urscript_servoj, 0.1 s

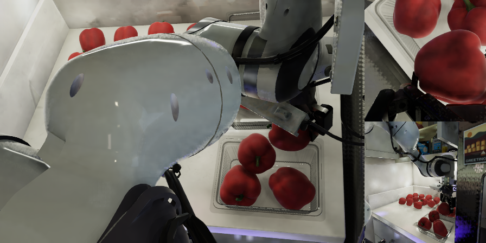R joints -5 -2 -26 -132 -6 130 15, 424 -273 137, -3 -4 -100, 69 73 -5, 78. Camera -34 -200 848, 57 18 -80, 1 -98 -21
servoj([-0.0959, -0.0425, -0.4543, -2.3054, -0.1009, 2.2637, 0.2559])
rq_move(27)

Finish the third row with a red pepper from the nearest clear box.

servoj([-0.0899, -0.0807, -0.4303, -2.2777, -0.1348, 2.2120, 0.3929])
rq_move(145)
